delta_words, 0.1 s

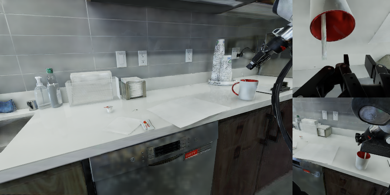R 572 80 795, -53 75 40, -76 -20 -62, 33. Camera 270, -1 28 96, 100 4 0

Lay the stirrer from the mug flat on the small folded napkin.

R right 20 down 4 away 25 tipaway 2 ccw 3 tipleft 2 open 1
